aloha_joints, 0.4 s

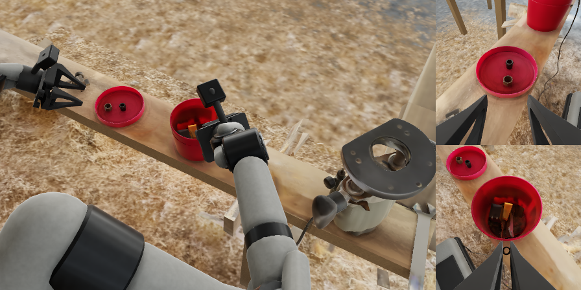R joints -30 50 -41 -109 35 36 -23, 502 -92 126, 39 58 -71, 82 -57 -1, 8. L joints 4 37 9 -92 10 3 -69, 499 262 59, 44 -77 -47, -87 -50 1, 47. Camera -14 -384 921, 51 27 -82, 47 -88 0
[0.076, 0.653, 0.163, -1.602, 0.176, 0.049, -1.207, 0.53, -0.520, 0.868, -0.720, -1.908, 0.617, 0.636, -0.396, 0.09]

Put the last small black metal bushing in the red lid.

[0.076, 0.653, 0.163, -1.602, 0.176, 0.049, -1.207, 0.54, -0.591, 0.685, -0.761, -1.863, 0.582, 0.735, -0.389, 0.00]
